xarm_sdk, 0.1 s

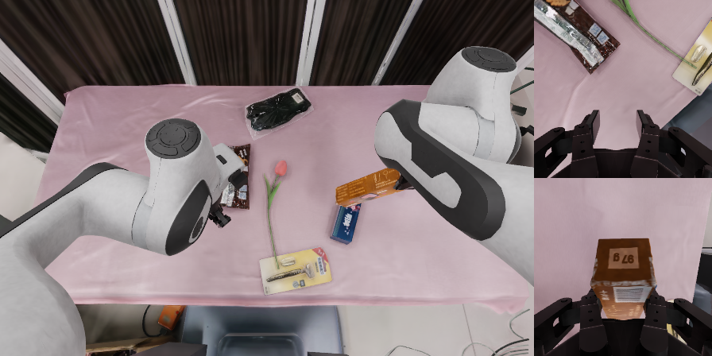R 500 -302 234, -9 -2 -100, -99 -8 9, 41. L 394 120 203, 1 1 -100, -69 -72 -1, 43. Camera 197 -8 866, 40 1 -92, 6 -100 2
right.set_servo_cartesian([500.2, -302.5, 233.6, 175.0, -1.0, -85.5])
right.set_gripper_position(405)
left.set_servo_cartesian([394.3, 119.9, 202.8, -179.5, -0.1, -43.7])
left.set_gripper_position(425)

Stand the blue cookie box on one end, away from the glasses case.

right.set_servo_cartesian([520.5, -328.2, 231.3, 176.5, -9.8, -87.2])
right.set_gripper_position(1)
left.set_servo_cartesian([411.0, 92.4, 178.7, -180.2, -0.1, -33.8])
left.set_gripper_position(426)
